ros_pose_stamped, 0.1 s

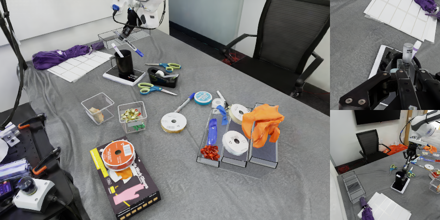R 627 162 232, -32 60 -73, 75 63 20, 12. Camera 234 -709 631, 42 61 -67, 80 -60 -4
pose: {position: {x: 0.6267, y: 0.1625, z: 0.2323}, orientation: {x: -0.358, y: -0.859, z: -0.234, w: 0.282}}
gripper: {position: 0.0119}

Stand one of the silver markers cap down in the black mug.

pose: {position: {x: 0.6356, y: 0.1980, z: 0.2533}, orientation: {x: -0.429, y: -0.803, z: -0.249, w: 0.330}}
gripper: {position: 0.0003}
